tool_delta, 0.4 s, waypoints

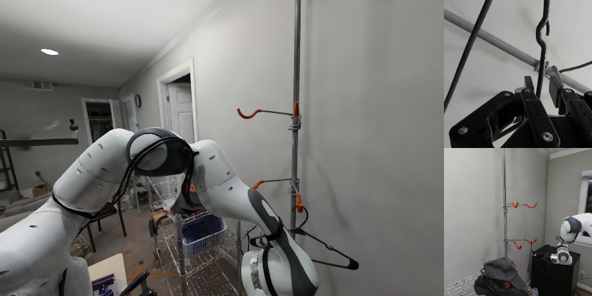R 229 470 575, 41 3 91, -42 -88 22, 25. Camera 444, -1 15 99, 100 4 0

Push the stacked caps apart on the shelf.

R502504472498501499499
